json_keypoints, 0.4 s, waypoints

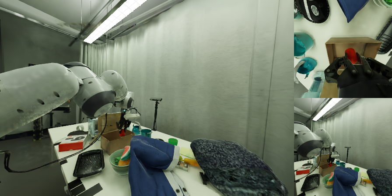R 663 338 133, -7 16 -98, -100 -1 7, 40. Camera 184 -391 456, 72 69 -4, 69 -72 3
{"arm": {"points": [671.0, 318.7, 251.0, 692.9, 338.2, 130.8, 632.9, 337.9, 134.8]}}

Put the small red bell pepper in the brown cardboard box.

{"arm": {"points": [668.7, 323.9, 172.2, 671.4, 346.3, 53.9, 651.4, 346.1, 55.1]}}
